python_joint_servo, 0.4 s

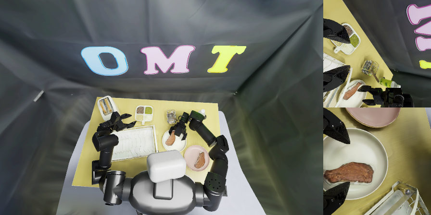R joints -56 -26 68 -65 10 -35 92, 381 -92 57, -38 17 -91, 36 93 2, 92. L joints -7 28 13 -139 -19 74 -83, 449 243 286, 56 -60 -58, -73 -68 0, 55. Camera 46 9 1357, 43 3 -90, 6 -100 0
right.servo_j([-0.977, -0.459, 1.189, -1.143, 0.177, -0.615, 1.611])
right.gripper.move(0.092)
left.servo_j([-0.123, 0.495, 0.225, -2.419, -0.328, 1.284, -1.448])
left.gripper.move(0.055)

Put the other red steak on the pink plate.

right.servo_j([-1.057, -0.350, 1.272, -0.983, 0.135, -0.611, 1.579])
